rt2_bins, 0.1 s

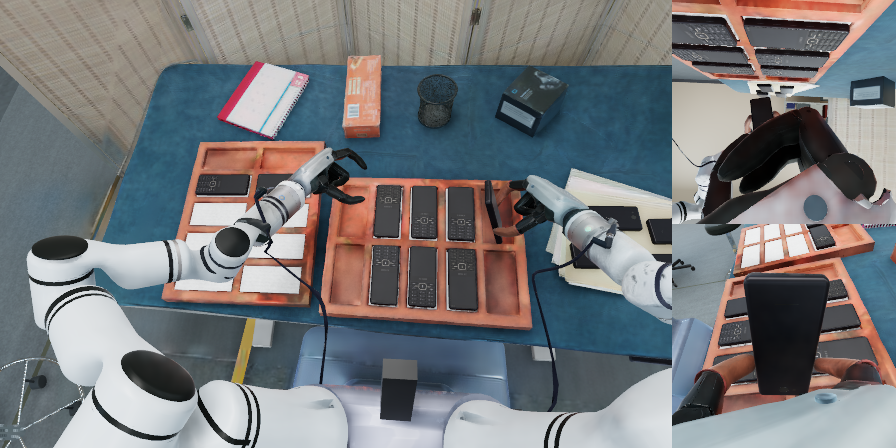R 387 -177 136, -5 82 -57, 98 -6 -18, 54, tips -6 85 130, -14 134 147, -18 83 83, -33 84 73, -48 86 62. L 443 81 164, 0 -94 -35, 100 1 -4, 66, tips 12 82 131, 27 137 147, 33 80 94, 46 78 77, 62 74 66. Camera 3 2 889, 43 15 -89, 9 -99 -12

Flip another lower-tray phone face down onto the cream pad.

0 127 117 125 115 127 130 175 128 128 128 128 128 128 128 128 128 128 128 128 128 128 128 131 136 124 139 125 128 68 128 128 128 128 128 128 128 128 128 128 128 128 128 128 128
